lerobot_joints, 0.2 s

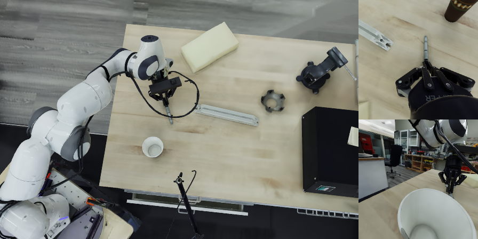R joints 3 55 -9 -65 -17 102 -50, 684 -127 15, -30 -38 -87, -80 60 1, 13. Camera 352 -442 1355, 22 15 -96, 57 -82 0
{"j1.pos": 3.0, "j2.pos": 54.5, "j3.pos": -8.6, "j4.pos": -65.0, "j5.pos": -16.8, "j6.pos": 102.0, "j7.pos": -50.2, "grip.pos": 15}

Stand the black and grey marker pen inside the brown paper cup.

{"j1.pos": 2.9, "j2.pos": 54.2, "j3.pos": -8.4, "j4.pos": -66.3, "j5.pos": -16.5, "j6.pos": 103.5, "j7.pos": -48.8, "grip.pos": 0}
